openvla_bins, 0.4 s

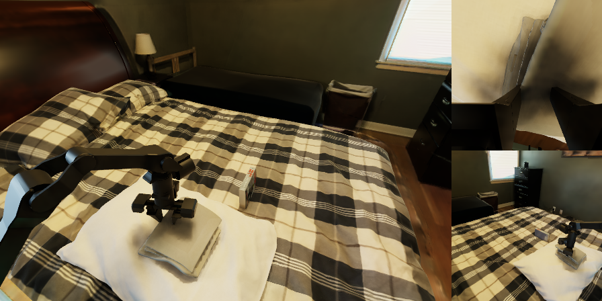R -186 227 703, -5 85 52, 99 9 -5, 30. Camera 697, 1 -83 -55

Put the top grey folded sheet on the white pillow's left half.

128 113 118 128 128 128 0
